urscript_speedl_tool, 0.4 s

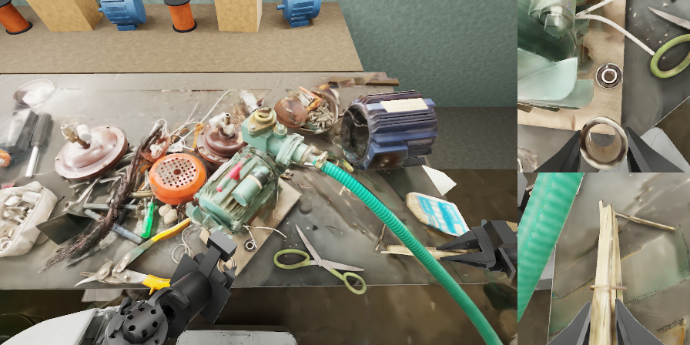R 418 519 81, -79 61 -2, 8 13 99, 19. L -76 470 51, 35 81 48, 81 0 -59, 35. Camera 556, -1 87 50, 100 1 0

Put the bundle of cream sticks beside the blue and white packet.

speedl(in_tool([-0.041, -0.030, 0.030, 0.12, -0.01, -0.10]), a=5) # right
rq_move(255) # right
speedl(in_tool([0.008, -0.001, 0.060, 0.01, 0.01, 0.00]), a=5) # left
rq_move(255) # left
